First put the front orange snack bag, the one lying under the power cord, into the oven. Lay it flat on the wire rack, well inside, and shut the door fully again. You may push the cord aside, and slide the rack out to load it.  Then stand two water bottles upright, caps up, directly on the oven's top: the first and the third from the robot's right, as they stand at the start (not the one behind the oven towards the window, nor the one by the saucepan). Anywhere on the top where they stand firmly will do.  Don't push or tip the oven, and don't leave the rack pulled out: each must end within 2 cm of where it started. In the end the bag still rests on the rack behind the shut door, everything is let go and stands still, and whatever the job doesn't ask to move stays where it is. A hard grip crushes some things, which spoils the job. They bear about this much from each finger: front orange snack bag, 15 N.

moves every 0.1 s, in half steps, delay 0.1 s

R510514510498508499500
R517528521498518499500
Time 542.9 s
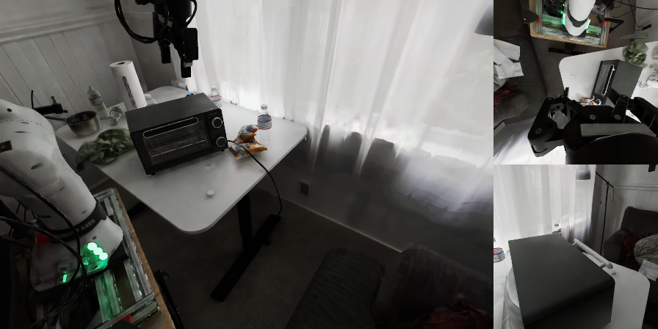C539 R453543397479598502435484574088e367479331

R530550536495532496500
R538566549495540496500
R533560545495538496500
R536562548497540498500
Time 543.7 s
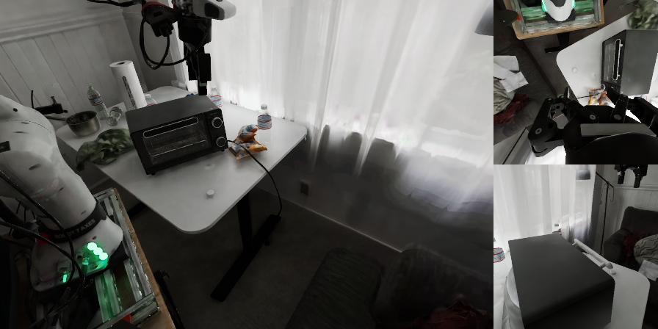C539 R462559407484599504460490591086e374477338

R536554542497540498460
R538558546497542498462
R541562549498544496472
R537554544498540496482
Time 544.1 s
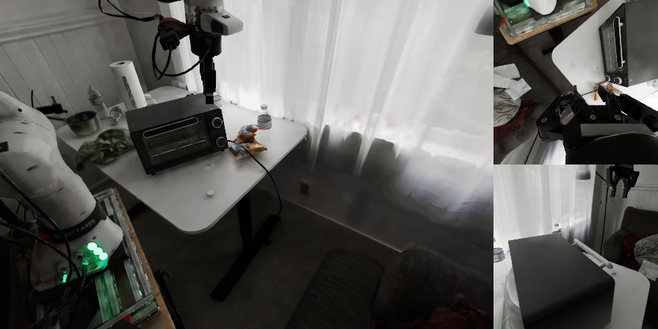C539 R467567413487599504478493597049e379476343

R539560545497542498493
R539562548497544498500
R537554544497540498500
R540558546497540498500
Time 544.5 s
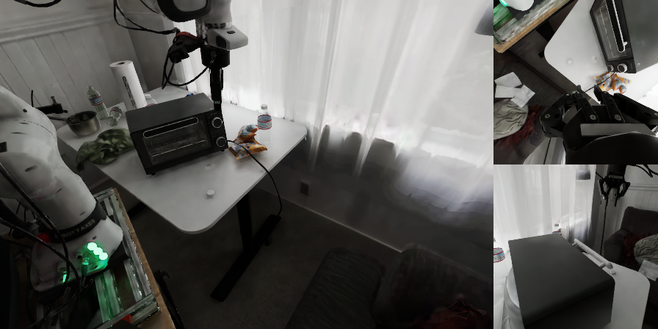C539 R472576420490599504497495600036e386475349

R545560550497544498500
R544550544497538498500
R548554546495540496500
R551558549494542495500
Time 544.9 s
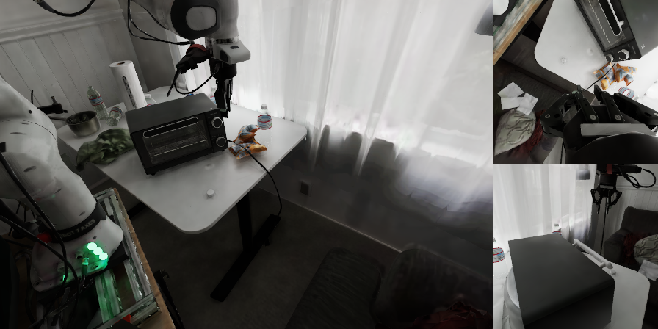C539 R477585426492600505516496599036e393476354

R547552544494538495500
R550556546494540495500
R554560548494542495500
R550552543494538495500
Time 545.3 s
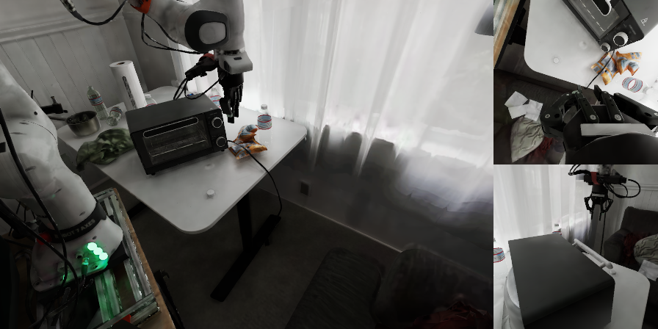C539 R482594432495600504535498594036e401478360

R549560548494538495500
R550564550496538495500
R548566552496538495500
R546574552495534496500
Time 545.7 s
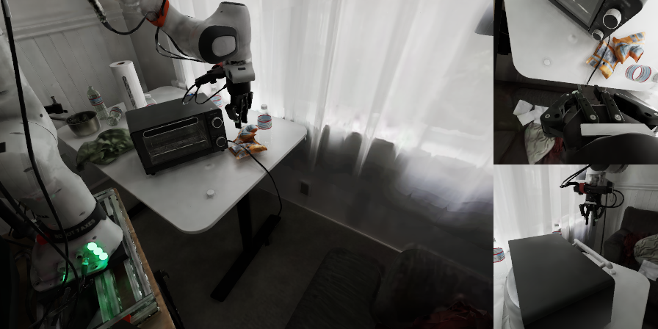C539 R488603437497600502552499586036e409481366

R546578552495530496500
R544580551495526496500
R538566542497520498500
R535560534497514498500
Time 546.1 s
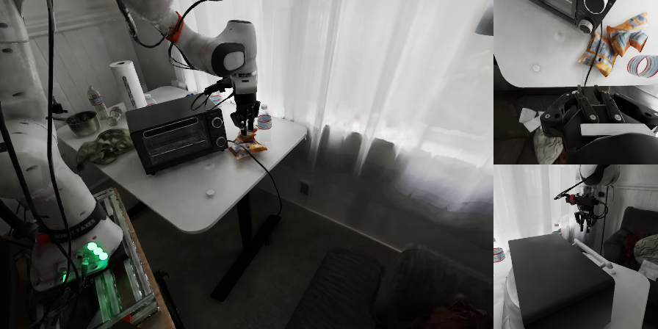C539 R492614443498600501563500578036e418487373

R531550526498508496500
R529542522498506496500
R524536518
R521530516
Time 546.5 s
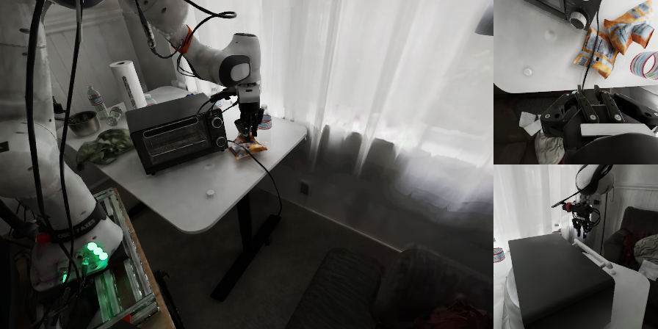C539 R494623446498600500566501575036e423491378

R519524515
R517520513
R516518512
R517518511
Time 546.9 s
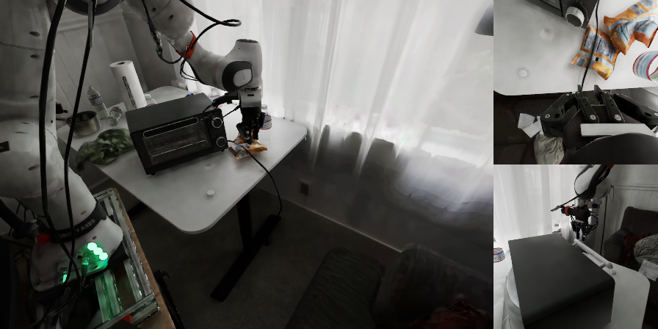C539 R495627448498600500566501575036e426494380

R517518511
R516514509
R514508508
R512504507
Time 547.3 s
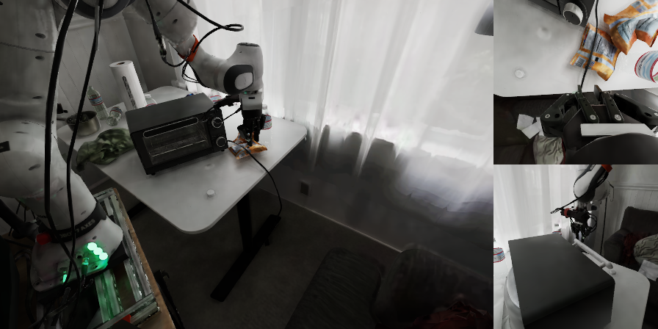C539 R496629448498600500566501575036e427495381

R512500507
R511498506
R509500504
R506500502
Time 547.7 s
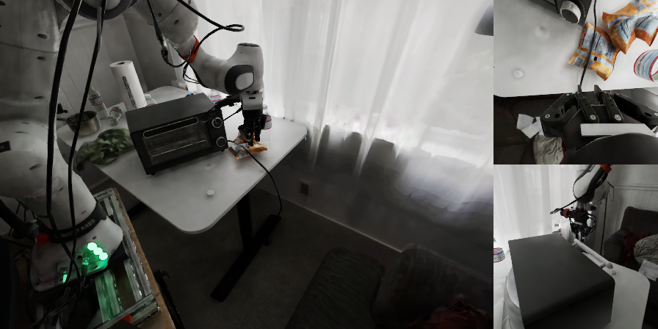C539 R497629449499600500567500575036e427496381

hold
hold
hold
hold
